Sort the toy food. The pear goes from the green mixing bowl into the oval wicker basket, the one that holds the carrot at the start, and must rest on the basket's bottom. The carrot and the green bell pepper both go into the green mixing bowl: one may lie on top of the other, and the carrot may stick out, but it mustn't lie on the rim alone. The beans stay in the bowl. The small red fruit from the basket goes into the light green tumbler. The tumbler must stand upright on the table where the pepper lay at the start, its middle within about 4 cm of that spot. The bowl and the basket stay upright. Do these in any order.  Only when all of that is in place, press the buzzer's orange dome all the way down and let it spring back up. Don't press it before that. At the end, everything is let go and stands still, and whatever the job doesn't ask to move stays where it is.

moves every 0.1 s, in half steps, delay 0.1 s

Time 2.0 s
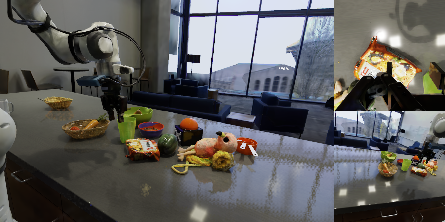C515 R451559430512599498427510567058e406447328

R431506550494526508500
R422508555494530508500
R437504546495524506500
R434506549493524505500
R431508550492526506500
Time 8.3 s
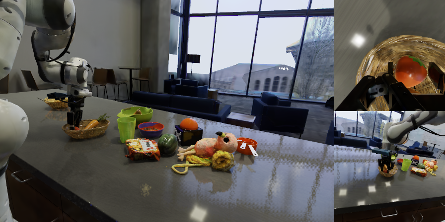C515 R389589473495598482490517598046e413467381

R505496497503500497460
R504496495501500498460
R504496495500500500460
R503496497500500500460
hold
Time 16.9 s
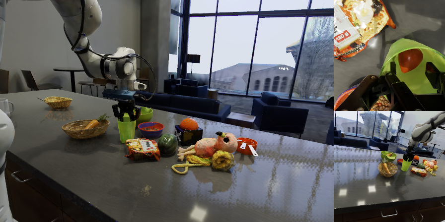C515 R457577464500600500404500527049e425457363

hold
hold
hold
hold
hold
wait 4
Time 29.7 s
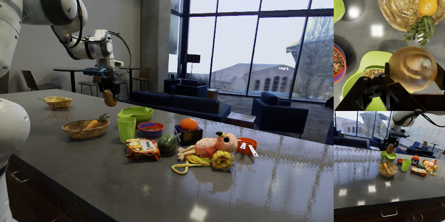C515 R426556501508599507417503556063e415465379

R437476441507538495490
R435476437507540495490
R449476446508534494490
R441478442508536494490
R438482440508540494490
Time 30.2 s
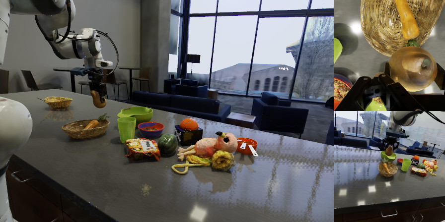C515 R414556492509599505432503573063e411461374

R449482448508534494490
R445488445509536492490
R441492442509540492490
R452492451509534492490
R449498451508534494490
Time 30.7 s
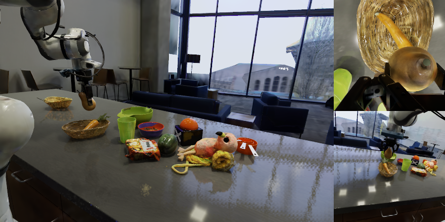C515 R402558484510599502451503587063e408458369

R454502455508534494490
R457506458508532494490
R470498468509524492490
R477500474511520493490
R484498479511518493490
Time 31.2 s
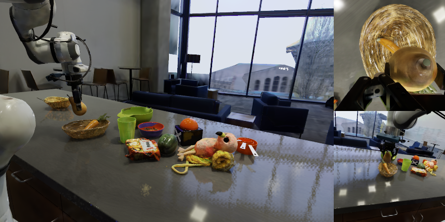C515 R395563478511599500467503594063e406457367

R487498481509516495490
R485498483508514494490
R486494486508512494490
R486494489509510495490
R486494491509510495490
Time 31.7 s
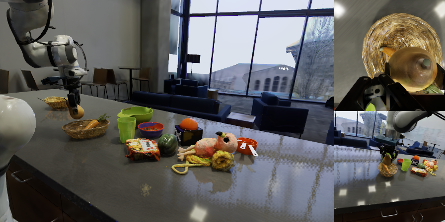C515 R393567476511599500476503597063e405457367

R488494490509510495490
R489492491508508494490
R491486495508504494490
R494482498508502494490
R494480501508500494490
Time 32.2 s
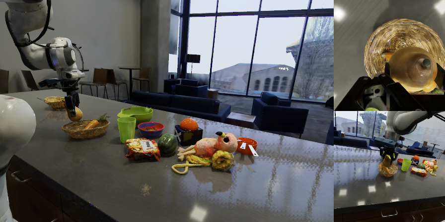C515 R392569474511599499481503598063e405457367

R496480502508500494490
R494480501508500494490
R494482498507500495490
R497484495
R499488494
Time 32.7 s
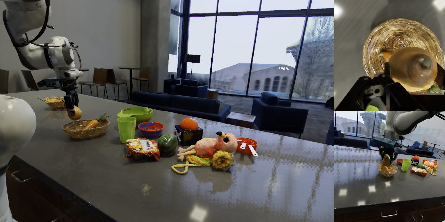C515 R391567475514599502481501598063e404456366

R501494496
hold
R500504500
R500506503
R500504503
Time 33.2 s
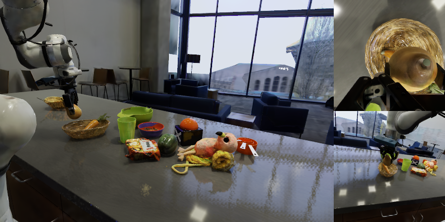C515 R391566474514599503481500598063e404455364

R499502504
R499502504
R499502504
R499502504
R499502504
R499502504
R499502504
R499502504
R499502504
R499502504
R499500504
R499500504
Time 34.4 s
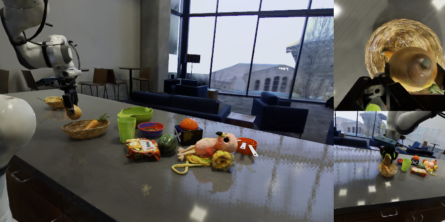C515 R391567474514599503481500598063e404455364

hold
hold
hold
hold
hold
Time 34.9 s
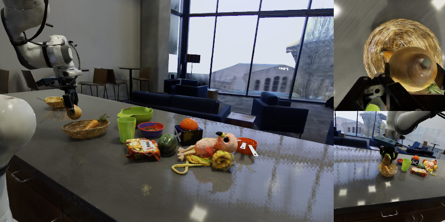C515 R391566475514599503481500598063e404456365

R501528498
R503558497
R503578497
R504578495
R505570494
R505554494
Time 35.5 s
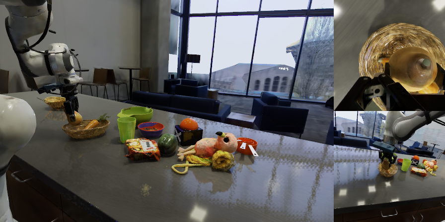C515 R391577475513599502481501598063e404458369

R505542494
R506534492
R506528492
R508524491
R508522491
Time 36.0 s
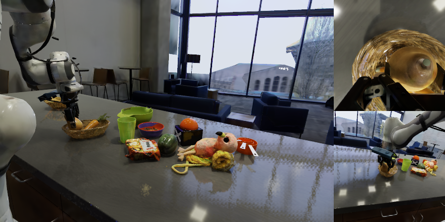C515 R390584475513599502481501598063e404461373

R508520491
R508522491
R508518491
R508512491
R508508491
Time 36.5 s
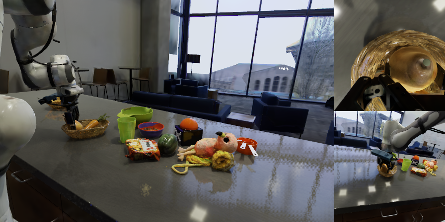C515 R390587475513599502481501598063e404461374

R509504492503500500514
R509502492503500500509
R508502491501500498509
R506500489
R502496491
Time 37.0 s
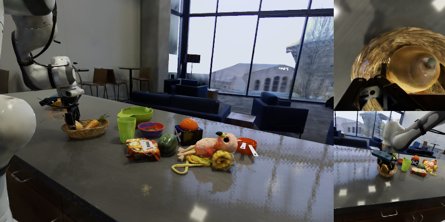C515 R392589475513599502481500598072e404462374

R499492494
R498492496
R498492496
R500494497
hold
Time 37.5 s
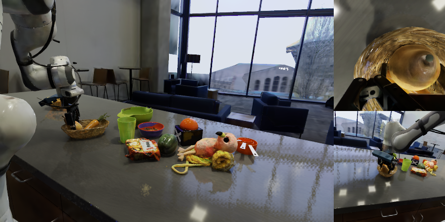C515 R391588474514599503481500598072e404461374

hold
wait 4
R494472501
R491444498
R487408497499490502500
R484382497497478503500
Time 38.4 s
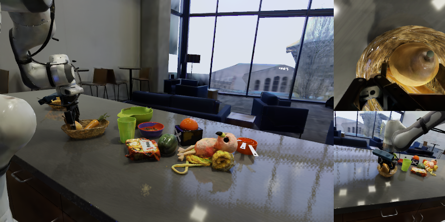C515 R391583474514599504481499598072e404459371

R495384506494452508500
R504396514490432510500
R526432529487420513482
R544462541486414514482
R555486553485410516485
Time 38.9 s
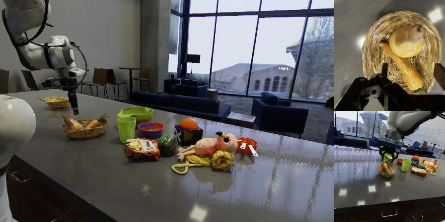C515 R395565476511599506446501584060e406456365

R559498558485410516494
R555506565486408517500
R551510570486408517500
R529510557490434515500
R506510543493460512500
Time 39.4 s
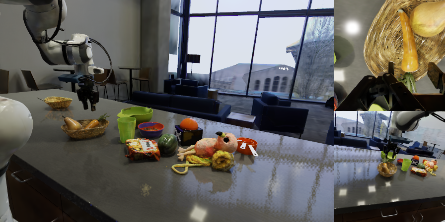C515 R409564484504600502410503544054e410458369

R489508530494480511500
R481504520495488509500
R482502516495492509500
R486502514497494510500
R491504514498498509500
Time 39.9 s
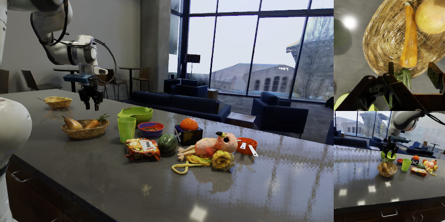C515 R408564486502600501407502536054e411460373

R497504510
R499504507
hold
hold
hold
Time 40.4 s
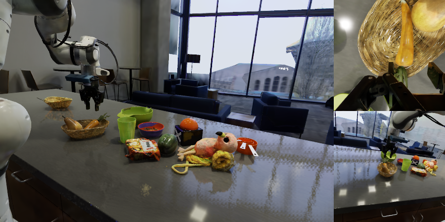C515 R408565488499600500407499536054e412462375

R501498496
R501498496
R501498496
R501498496
R501498496
R501498496
R501498496
R501498496
R501498496
R501498496
R501498496
R501498496
R501500496
R501500496
R501502496
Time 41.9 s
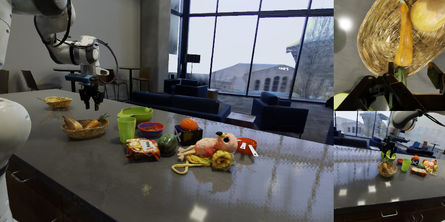C515 R408565488499600500407499536054e412461374

hold
hold
hold
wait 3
R496530502500508500500
R490560500500518500500
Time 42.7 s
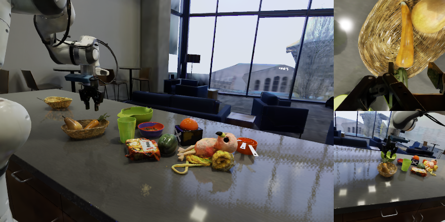C515 R408565487499600500407499537054e412461374

R489574501501520498500
R488584506501516498500
R492582509501512498500
R497574513503508500500
R500556516
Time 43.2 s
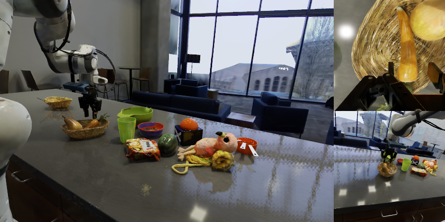C515 R406577485499600499412500547054e411463376

R502546517
R499538517
R499536517
R497536516
R497530516
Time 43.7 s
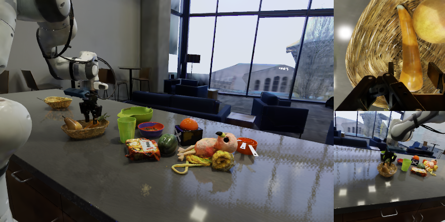C515 R406583485499600499412499548054e412465379

R497530516
R500530516
R500532516
R500528516
R500524516
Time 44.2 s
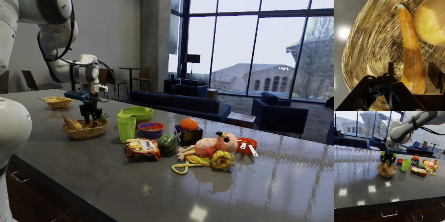C515 R406586485498600499412499548054e412466380

R497518516
R497516516
R499512514
R501508511500498497460
R504504511500500497460
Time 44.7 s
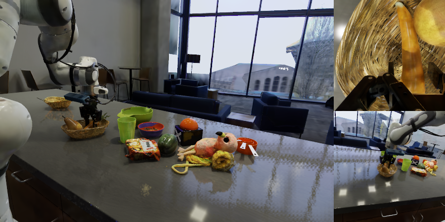C515 R406588486499600500412499547052e412467381

R504500508500500497460
R502498507500500500460
R500498503500500500467
R500498500500500500470
R501500498498500499470
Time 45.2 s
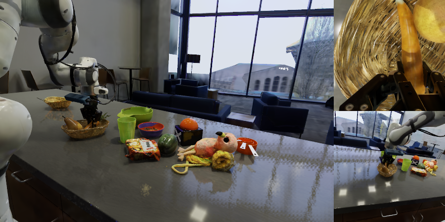C515 R406588487499600501412499548030e412467382

R500500497498500499470
hold
hold
hold
hold
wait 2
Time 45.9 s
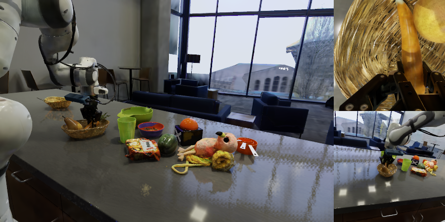C515 R406588487500600500412500548030e411467382

hold
hold
R508470496
R515442494
R518400494
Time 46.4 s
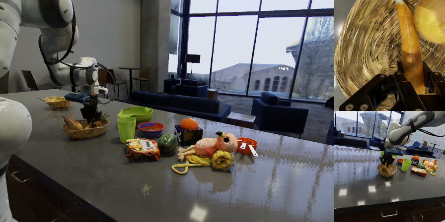C515 R407587487500600500412500548030e411466381

R516366493
R515342494507486501490
R514334496511474499490
R531348510514466499490
R549364525515462497490
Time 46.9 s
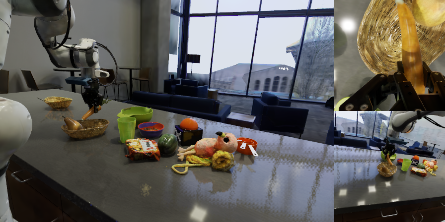C515 R410562490502600504409501542030e412462375

R565404540515464497490
R572438551513466497490
R574464558511468496490
R572482564510470498490
R573494572510470498490
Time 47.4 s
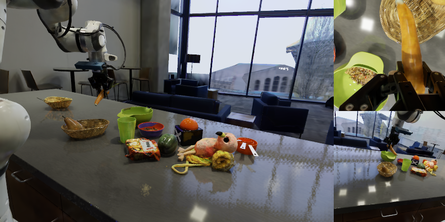C515 R422547498504599513403501525030e414460372

R573500578511470496490
R553504561508476499490
R552502566511476499490
R554500570511474499490
R565498579514472499490
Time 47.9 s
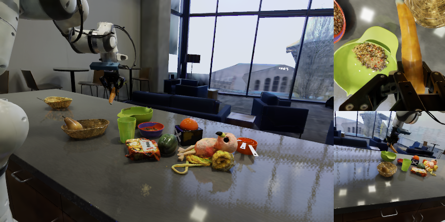C515 R434547507505598517401503511030e418465378

R551498564513478500490
R555502568513478500490
R556500574516476500490
R561498583517472501490
R547500569514478501490
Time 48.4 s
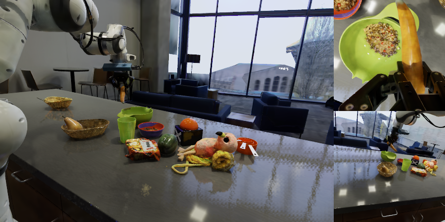C515 R445547516506597522400506499030e422471385

R551506570516478503490
R552512573516476503490
R556512577517474504490
R545510568516478505490
R540516561515480507490
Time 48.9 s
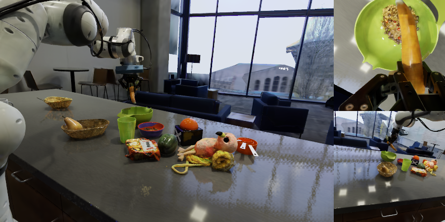C515 R456549525506596527401509488030e426479391

R531518554515482507490
R525518549513482506490
R522516543513484506490
R520512539512486507490
R516508534512488507490
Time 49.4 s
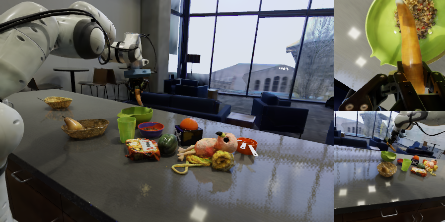C515 R461553530505596529402510481030e429486395

R515506533512488507490
R513504529512490507490
R513504529512490507490
R511504527512490507490
R508502525512492507490
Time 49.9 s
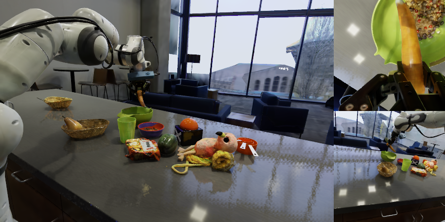C515 R464555533504595531403511478030e431490397

R505498522511492509490
R502496520511494509490
R500494518511494509490
R500494516509494508490
R500494516509494508490
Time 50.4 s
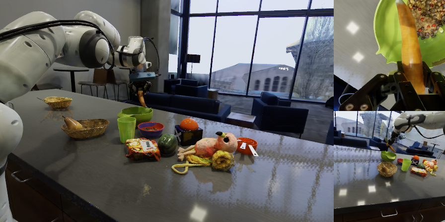C515 R464555534503595532403511477030e432492397

R503496513508496506490
R502498507506498505490
R500500503
hold
R496502499
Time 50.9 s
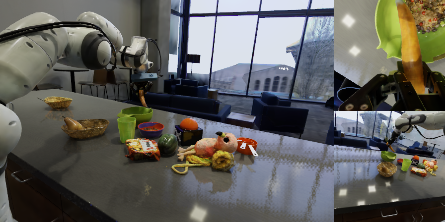C515 R465555536499593536403509475030e433492397

R495502496
R498502496
hold
R500502497
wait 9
R503498497
R502528501
R502556507
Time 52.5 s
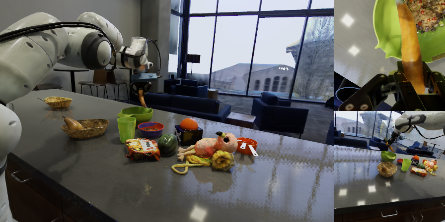C515 R464556536499593536404508475030e433493397

R501568508
R501576511
R500572513
R501564511
R501544511
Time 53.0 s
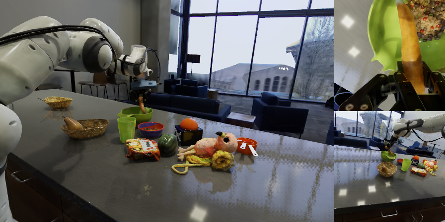C515 R464568536499594535403508475030e433495399

R502536510
R502528507
R502526507
R502528507
R502522507
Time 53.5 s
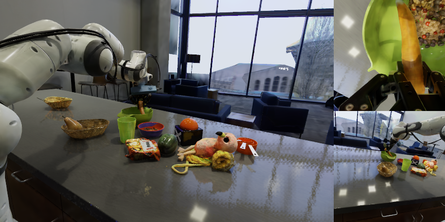C515 R464573537499594535403508476030e433497399

R502522507
R502522507
R501524506
R501520506
R501516506
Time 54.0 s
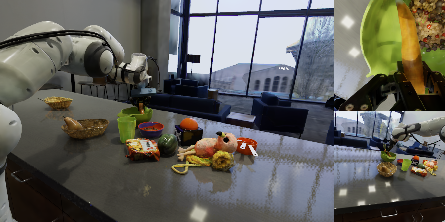C515 R464576537499594535403508476030e433498400

R502510507
R502508507501498498517
R502506507501498498517
R502504507501498498517
R501502506500498500511
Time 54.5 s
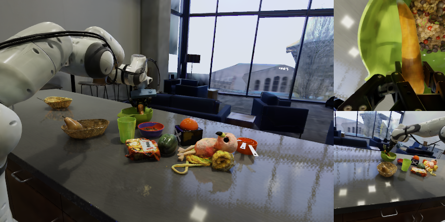C515 R464577537499593536403509476044e434499400

R502500504
R502498504
R502498504
hold
hold
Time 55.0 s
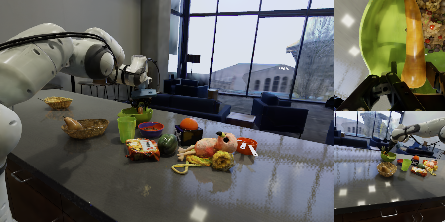C515 R465577538499593536404509475047e434500400

hold
R498500496
R498500496
R498500496
hold
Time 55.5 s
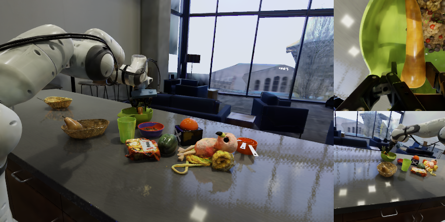C515 R465577538499593536404509475047e434500400

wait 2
R499472489
R498446477
R500406459497504500540
R500376436494506501540
R515378399489514504539
